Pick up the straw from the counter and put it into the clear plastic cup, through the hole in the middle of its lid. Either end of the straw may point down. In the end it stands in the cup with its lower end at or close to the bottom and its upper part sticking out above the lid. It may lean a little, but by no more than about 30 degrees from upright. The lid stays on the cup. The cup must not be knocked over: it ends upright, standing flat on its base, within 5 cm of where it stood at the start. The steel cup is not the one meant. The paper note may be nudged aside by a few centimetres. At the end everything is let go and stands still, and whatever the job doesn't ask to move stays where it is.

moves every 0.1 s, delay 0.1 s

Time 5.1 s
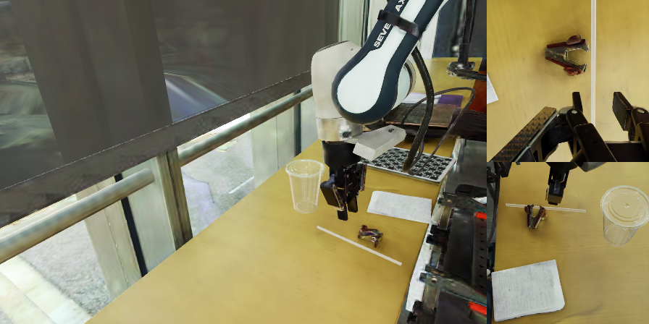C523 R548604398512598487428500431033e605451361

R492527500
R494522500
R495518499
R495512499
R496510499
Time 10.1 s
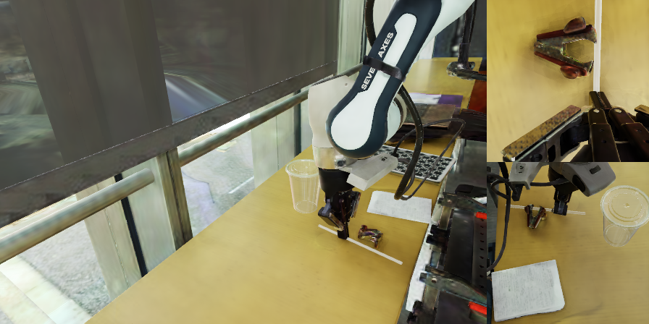C523 R546616399512599487427500431004e600459364

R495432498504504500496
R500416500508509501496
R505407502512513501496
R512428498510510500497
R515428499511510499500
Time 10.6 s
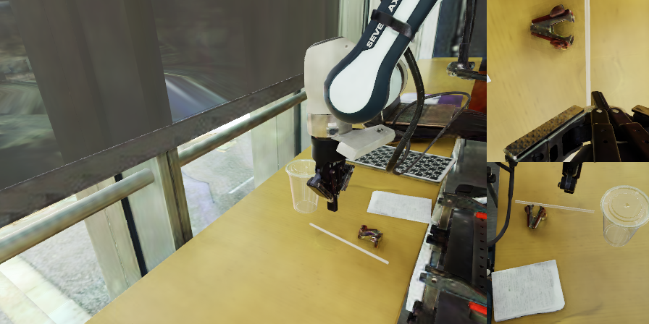C523 R540593403506600496420502440001e605449358

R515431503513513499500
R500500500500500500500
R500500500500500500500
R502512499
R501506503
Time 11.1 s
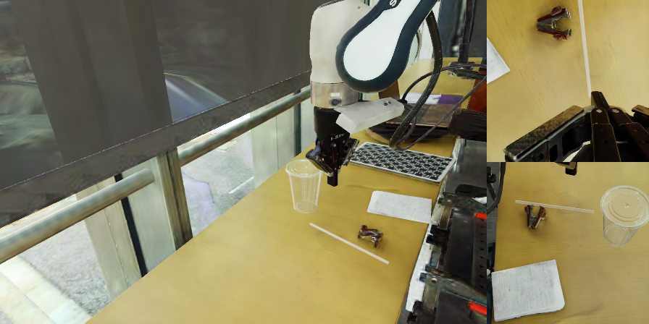C523 R540585403505600501416505445001e610441351

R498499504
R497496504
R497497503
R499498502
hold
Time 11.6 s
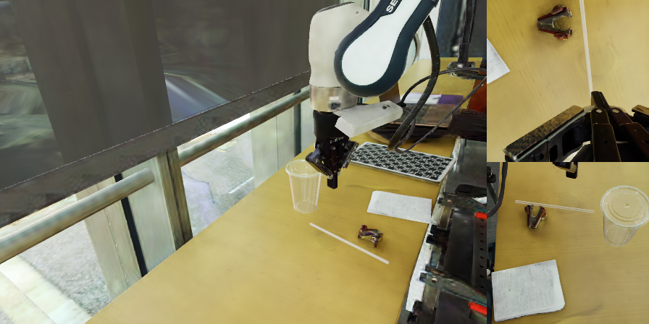C523 R540585404505600501416505445001e609442352

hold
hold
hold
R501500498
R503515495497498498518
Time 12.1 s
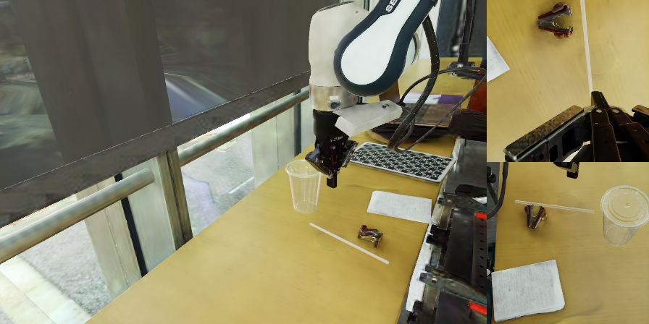C523 R540585404505600501417505445001e609443352

R505529492494496497518
R504531492494496497515
R503539493492495497521
R501543494491494497515
R499535495492495497515
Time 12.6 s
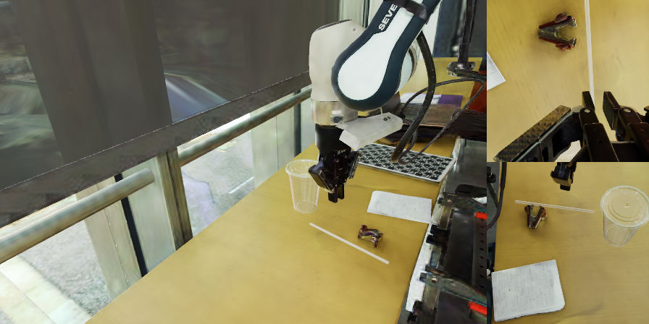C523 R542595402508600495420503440024e605447356

R498536496492495497510
R496534497493496497500
R496533497493496497500
R496524497494497498500
R496522498496498499500
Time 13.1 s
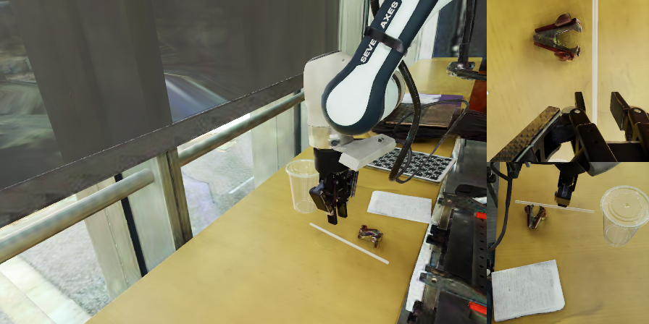C523 R543607401512599489424502435034e601455361

R496518498
R496516498
R496512498
R495511499
R495511499
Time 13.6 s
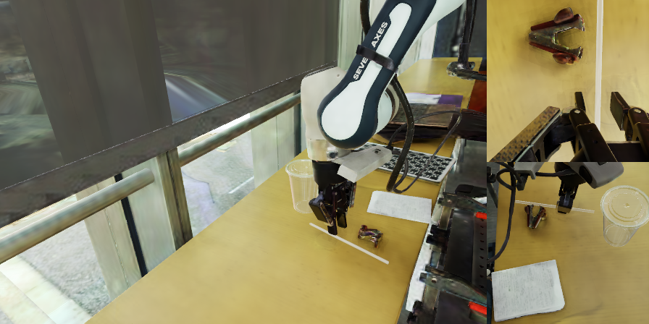C523 R543612401513598487425501434034e599460363

R495511499
R496512499
R496512500
R495510500
R494507500
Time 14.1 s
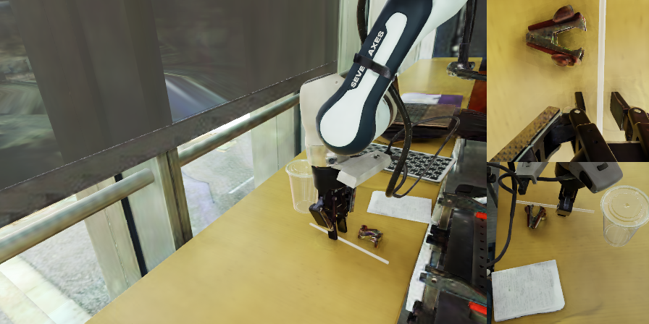C523 R544616400514598487425501434034e598462364

R494505500
R494503500
R495503500
R496503500
R498503500
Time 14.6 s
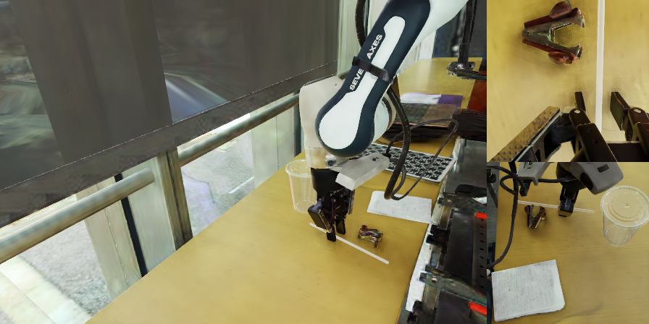C523 R542617400512598487424501434034e597463365

R499502500
R499502500
R500502500
R500502500
R501501499500500500495
R502500498500500500495
R502500498500500499468
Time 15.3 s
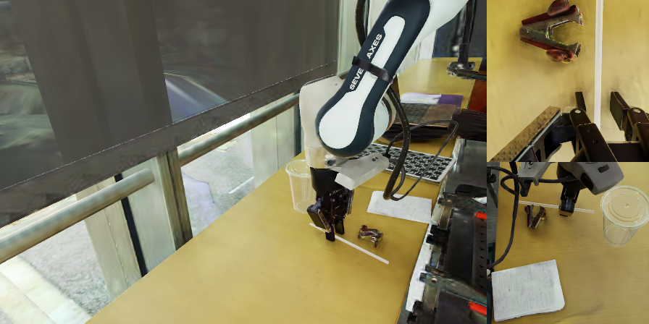C523 R542616401512598487424500435028e598463365

R502500497499500499472
R503500497499500499475
R503497497499500499485
R503497496499500499495
R503497496
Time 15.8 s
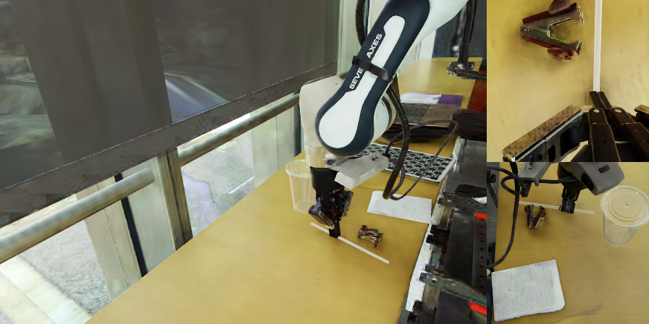C523 R542616401511598487424500435004e598463365

R503497496
R503497496
R503497496
R503497497
R503497497
R503497497
R504497497
R504497498
R504497498
R504497498
R503497499
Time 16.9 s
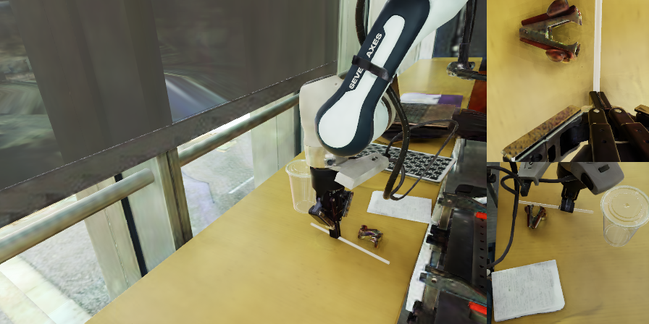C523 R542616400512598486424500435004e598463365

R502497499
R502498500
R501498500
R501498501
R500498501
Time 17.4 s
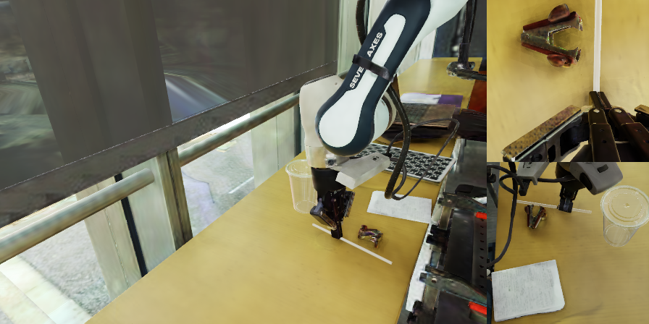C523 R543616400513598485424500435004e598462365

R499498502
R499498502
R499499502
hold
hold
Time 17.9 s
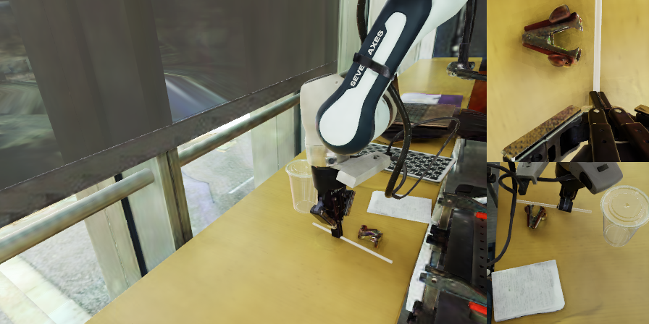C523 R543615400513598485424500435004e599461365

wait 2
R499493501
R499484501
R499470501
R500458500
R502441500502502500496
R503428501504504500496
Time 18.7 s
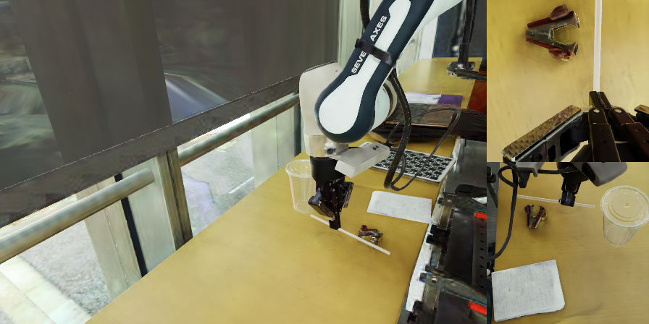C523 R541607401511598486424499435004e602456362

R505420502508507500496
R506417502510510500496
R506417502513512500496
R506419503515514500496
R505422507517516501496
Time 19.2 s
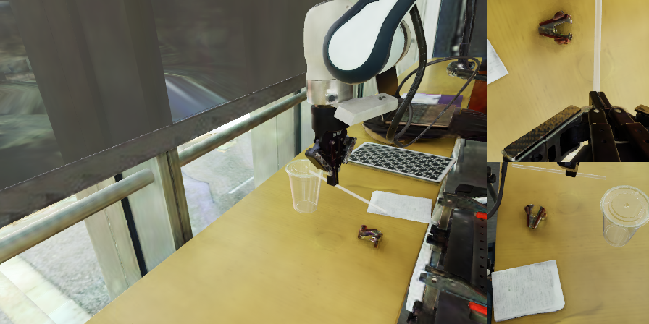C523 R540578404506600496417503444004e613440352

R503424509518517501496
R500431512519518501496
R498438513520519502496
R495449515520519502496
R493459515520519502496
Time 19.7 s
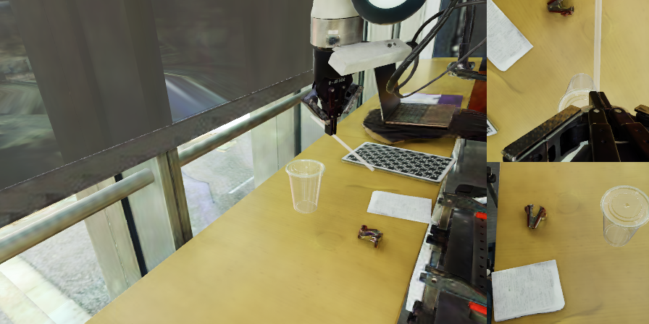C523 R539552409503598518407509465004e624430342

R491470516520520502496
R488478517521520503496
R486487518521520503496
R484493519521520503496
R481500520521519503496
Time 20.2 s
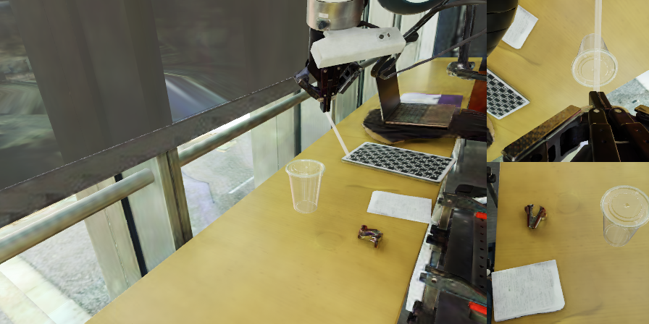C523 R537544413505592539401510491004e625429338

R479507521522519503496
R477514521523519503496
R476519520522518502496
R477516517518514501496
R478514516515511501496
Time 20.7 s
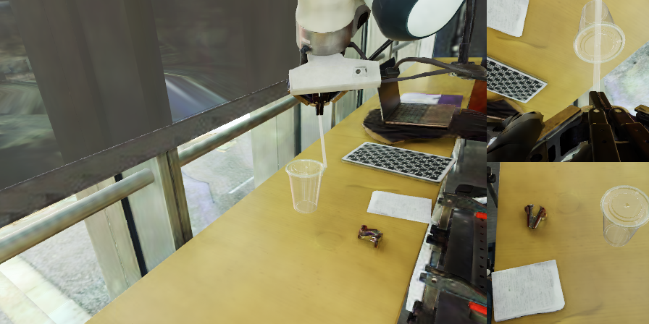C523 R535547416512583554401505513004e620431337

R480511515512508501496
R482508515511506501496
R484507514510505500496
R484507512510504500496
R484507511510504500496
